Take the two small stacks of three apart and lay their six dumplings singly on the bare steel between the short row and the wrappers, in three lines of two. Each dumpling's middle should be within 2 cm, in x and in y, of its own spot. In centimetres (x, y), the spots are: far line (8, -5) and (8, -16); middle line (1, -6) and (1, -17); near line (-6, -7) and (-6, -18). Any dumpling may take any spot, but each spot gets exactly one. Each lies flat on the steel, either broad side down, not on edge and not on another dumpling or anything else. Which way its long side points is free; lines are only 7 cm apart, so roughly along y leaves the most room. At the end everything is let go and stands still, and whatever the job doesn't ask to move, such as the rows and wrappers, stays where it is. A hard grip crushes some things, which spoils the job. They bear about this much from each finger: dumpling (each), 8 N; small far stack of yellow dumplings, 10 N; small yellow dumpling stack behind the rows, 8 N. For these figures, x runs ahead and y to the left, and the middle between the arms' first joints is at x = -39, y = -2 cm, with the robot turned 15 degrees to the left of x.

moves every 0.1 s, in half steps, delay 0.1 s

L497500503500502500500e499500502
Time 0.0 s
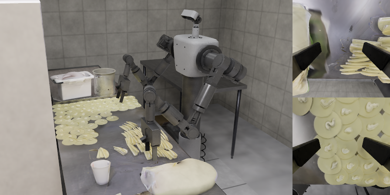C520 R448703790474596489467501594094e505689826 L508702582503600500466501594094e560675595

L488500504501506503500e496500505
L474504512504514506500e493500514
L463504521505522510500e488500521
L454504528506528513500e486502527
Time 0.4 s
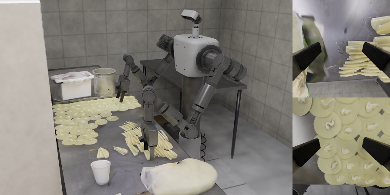C520 R448703790473596489467502594094e505689826 L504703586500600503475497597094e559675598

L445506536506534513500e482500532
L439504540505536517500e481500536
L435502545506538519500e482500540
L434502549504540518500e480498544
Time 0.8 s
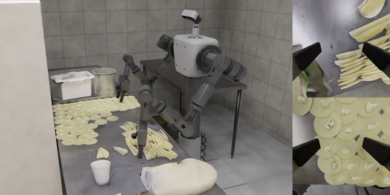C520 R448703790473596489467502594094e505689826 L491704595489599509504491600094e555676606

L434500549503540520500e480496544
L435496547501540522500e482496545
L437494548499538521500e483494543
L441494547499536521500e483494541
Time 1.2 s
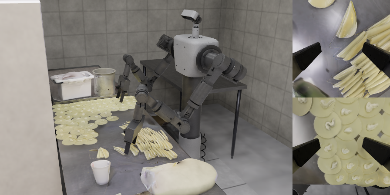C520 R448703790473596489467502594094e505689826 L479705605479596516533491594094e552675615

L448494539500532519500e487494536
L456494533498526516500e487492530
L465494528497520514500e491494525
L474496519497516509500e491494518
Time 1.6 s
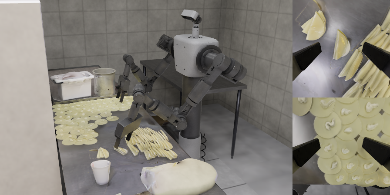C520 R448703790473596489467502594094e505689826 L466703616468592523558500581094e549674623

L485496507499508504500e493496508
L494498498e497498501
L499500496
L502500494
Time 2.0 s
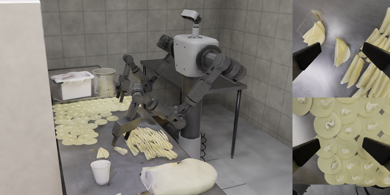C520 R448703790473596489467502594094e505689826 L463703618467591524563502578094e548673626

L500500494
L500500494
L500500494
hold
L499504496500500500461
L501510498500502500461
L501512498500502500480e515510465
L499510497500502500495e517510457
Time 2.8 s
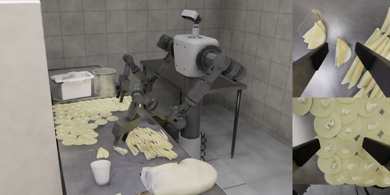C520 R448703790473596489467502594094e505689826 L463704618467591524563502578059e548674625

L501514496
L501514498
L501512498
L501512498e515508469
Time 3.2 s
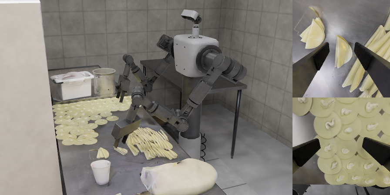C520 R448703790473596489467502594094e505689826 L463706617467591524564502577056e551675620

L500510500e515508463
L501510498
L499508497
L500508500
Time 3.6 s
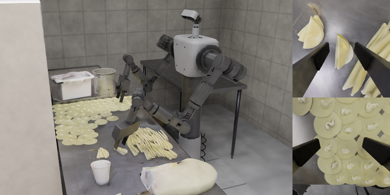C520 R448703790473596489467502594094e505689826 L463708617467591524564503577056e553676615

L500508500e510504478
L501506498e511504474
L501506496
L501506498
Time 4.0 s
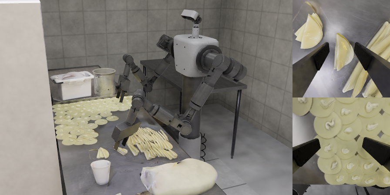C520 R448703790473596489467502594094e505689826 L463710617467591524564503577056e554677612

L500506500
L500504500
L500504500e507502481
L500506500e507502479
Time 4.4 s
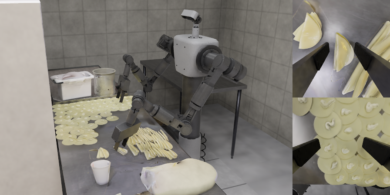C520 R448703790473596489467502594094e505689826 L463711617467591525564502577056e554677612

L501506498
L501504498
L500504500
L500506500
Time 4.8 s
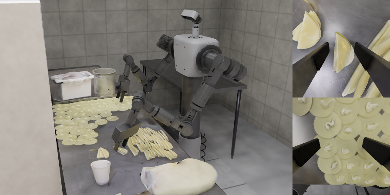C520 R448703790473596489467502594094e505689826 L463712617467591524564503577056e555677610

L500504500
L498502499
Le504500489
Le504500489
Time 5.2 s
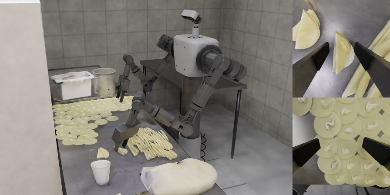C520 R448703790473596489467502594094e505689826 L463712617467591525564502577056e556678610

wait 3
L502502501
L502504501
L500504500
L500506500
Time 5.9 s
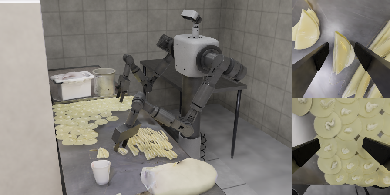C520 R448703790473596489467502594094e505689826 L463713617467591525564502577056e556678609

L500506500
L502504501
L502504501
L500504500
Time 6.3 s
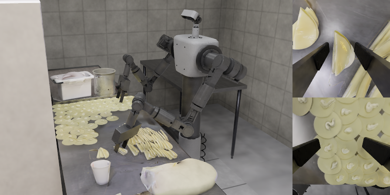C520 R448703790473596489467502594094e505689826 L463714618467591525564502577056e557678609

L500506500
L500506500e506500489
L500504500e505500487
L502504501
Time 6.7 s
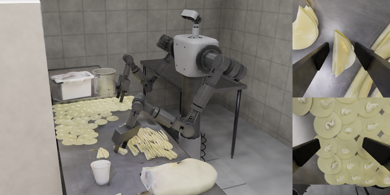C520 R448703790473596489467502594094e505689826 L463714617467591524564503577056e557678608

L502504501
L500504500
L500504500
L500500500
hold
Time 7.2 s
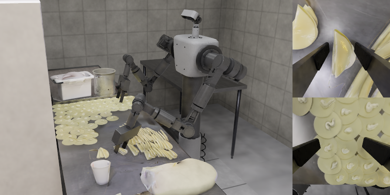C520 R448703790473596489467502594094e505689826 L463715617467591525564502577055e558678607

L503500499
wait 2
L502496501488500511492
L502492501476500519492
L503496503474500520489
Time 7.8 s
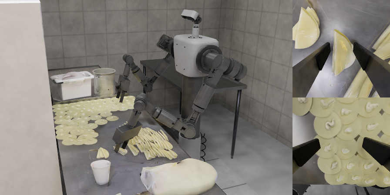C520 R448703790473596489467502594094e505689826 L463714617464591521564508577051e559679608

L503494503473500522491
L504500501485500512500
L504502501
L500494500
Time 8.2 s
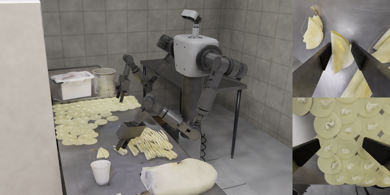C520 R448703790473596489467502594094e505689826 L464713618452587506561529574042e567686611

L500488500
L500470500
L500454500
L500450500
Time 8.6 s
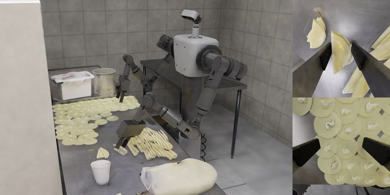C520 R448703790473596489467502594094e505689826 L464709617452587506561529574042e565684611

L500450500
L500470500
L500492500
hold
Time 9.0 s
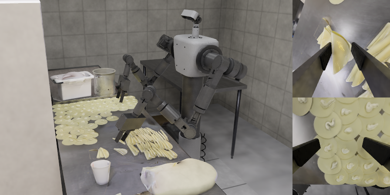C520 R448703790473596489467502594094e505689826 L463700617451587506561530574042e561681610

hold
L494500523502504501500e499500504
L479502588508516503500e488498517
L467500671515530505500e477494534
L473496745521540505500e468490548
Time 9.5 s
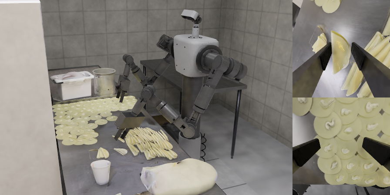C520 R448703790473596489467502594094e505689826 L461701631451586513567527570042e559681613

L497490798527548503500e460484560
L530482824530552500500e459480568
L566476824530552498500e459476573
L599474802527548495500e465474570
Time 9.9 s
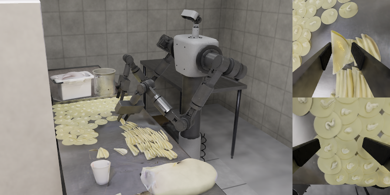C520 R448703790473596489467502594094e505689826 L463699695461579547587516546042e551678626

L617476762522544491500e468472567
L615478708518536491500e475476559
L598482649513526494500e484482545
L562490583508516496500e491488525
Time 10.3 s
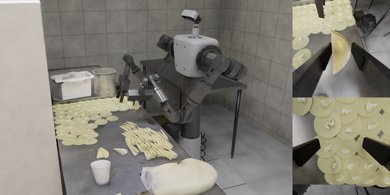C520 R448703790473596489467502594094e505689826 L487693747483572568598505520041e545672639

L524496530503506499500e497496509
L502500505
hold
hold
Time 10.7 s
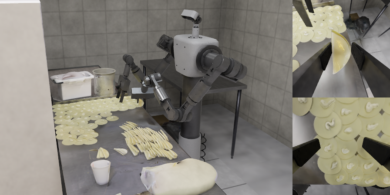C520 R448703790473596489467502594094e505689826 L492693754487570570599503516041e544671642

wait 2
L503510503
L507520509
L507526509e531524526
L507526509e535526532
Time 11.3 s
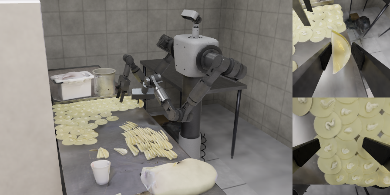C520 R448703790473596489467502594094e505689826 L492695755486570570599504515041e545672643

L509526512
L507524511
L506518506
L506518506e528516523
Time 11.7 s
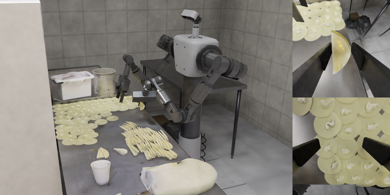C520 R448703790473596489467502594094e505689826 L494700757486570570599503516041e551676647

L506524508e533520527
L509526510
L507524509
L507524509
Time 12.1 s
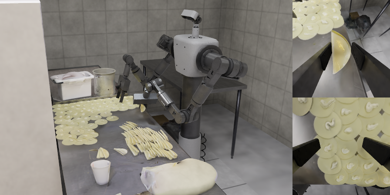C520 R448703790473596489467502594094e505689826 L495705758486570570599503516041e555679651

L507526509e526514518
L506518506e524512521
L503514503
L499516502
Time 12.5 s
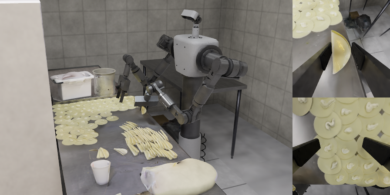C520 R448703790473596489467502594094e505689826 L496710760486570570599504516041e559681653

L500514500
L500510500
L500504500500500500509e511504510
L500500500500500500509e509504510
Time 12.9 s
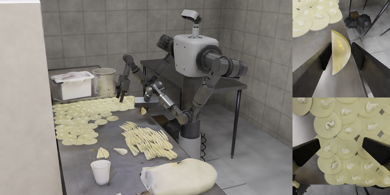C520 R448703790473596489467502594094e505689826 L496712760486570570599504516044e560682653

hold
hold
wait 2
L502490501
L502476501
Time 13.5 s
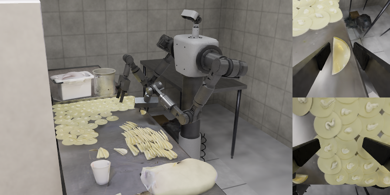C520 R448703790473596489467502594094e505689826 L496712760486570570599503516050e560682654

L500452487
L500432477
L501424473500500500540
L501424473500500500540
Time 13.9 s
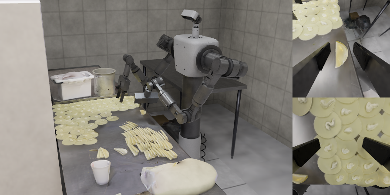C520 R448703790473596489467502594094e505689826 L497701757486570570599503516060e557680653

L501426473500500500524
L501426473
L501456485
L499490497
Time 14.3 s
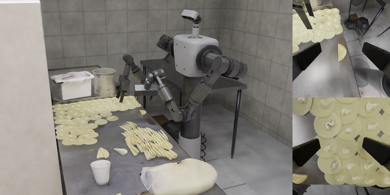C520 R448703790473596489467502594094e505689826 L497686752486570570599503516094e551676651

hold
hold
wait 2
L494502494500496500500e503502499
L473508475497486497500e502502494
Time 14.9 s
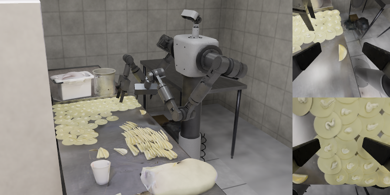C520 R448703790473596489467502594094e505689826 L496685751486570570599503516094e550675650

L446518449494472494500e501502492
L424526420491458490500e504506489
L407534391489446488500e503506484
L399536367490436486500e505506480
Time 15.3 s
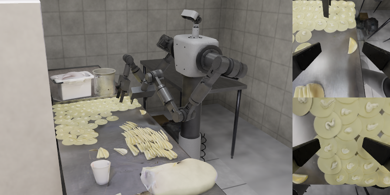C520 R448703790473596489467502594094e505689826 L484689738474575561591498541094e551676648

L399538341488428485500e503506480
L405536318488420485500e504506478
L416534299492414487500e506508477
L432530285493410491500e508508477
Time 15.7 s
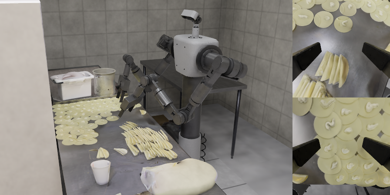C520 R448703790473596489467502594094e505689826 L463698702456583534553494584094e552678644

L453524280492410493500e508508477
L475518281494410494500e505506479
L496512289494412498500e505506479
L512506305493420502500e507506479
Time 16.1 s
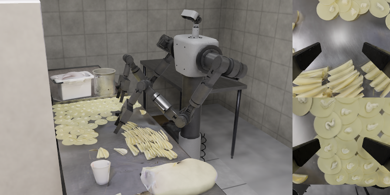C520 R448703790473596489467502594094e505689826 L454703655450587497486496599094e554679639

L526500325493426502500e504504482
L533496353495436502500e503502486
L531496384494450504500e504502489
L526496416494464504500e503502491
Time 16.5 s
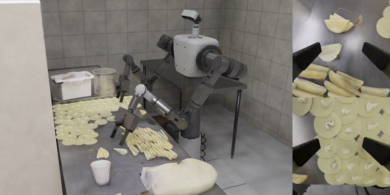C520 R448703790473596489467502594094e505689826 L459703620458585468438499579094e555680636

L517496453497478501500e502502494
L508498484500492500500e499500497
hold
hold
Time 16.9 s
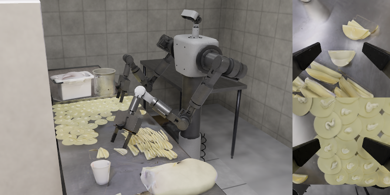C520 R448703790473596489467502594094e505689826 L462703611462584461428500569094e555680635

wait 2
L500506500
L500510500
L501510498e499502460
L501510498e499500449
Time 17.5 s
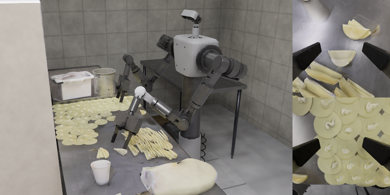C520 R448703790473596489467502594094e505689826 L462704611462584462428499569094e555681634

L500508494
L501506498
L500506500e498498470
L500506500e496496463
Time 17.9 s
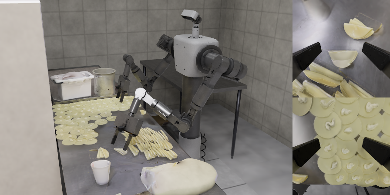C520 R448703790473596489467502594094e505689826 L462706610463584461428499569094e556681627

L500504500
L501504498
L500506500
L500506500e495494471
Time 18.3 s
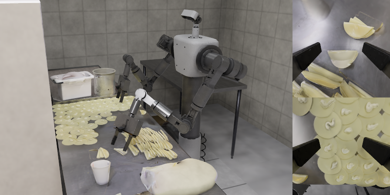C520 R448703790473596489467502594094e505689826 L462707610463584461428500569094e556681623

L500504500500498500500e495492466
L499504497
L500504500
L500504500
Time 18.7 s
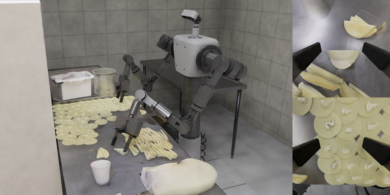C520 R448703790473596489467502594094e505689826 L462708610463584461427500569094e555680619

L501504498e498496480
L501504498e497496478
L501504498
hold
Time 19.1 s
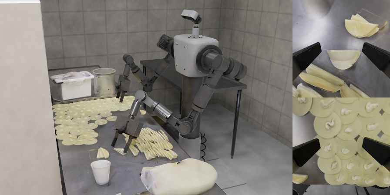C520 R448703790473596489467502594094e505689826 L463709610463584461427500568094e555680616

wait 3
L497504503
L495506502
L497510501
L499514502
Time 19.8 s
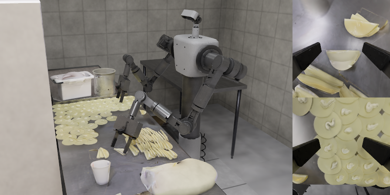C520 R448703790473596489467502594094e505689826 L462710610463584461427500568094e555680616

L500512500e502498484
L500510500e500498481
L501506498500500500489
L500500500500500500489
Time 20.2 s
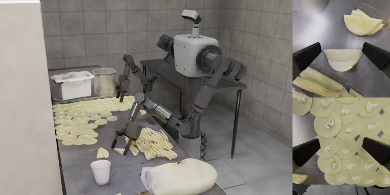C520 R448703790473596489467502594094e505689826 L462713610463584461427500568090e556680614

hold
hold
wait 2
L500494500
L500488500
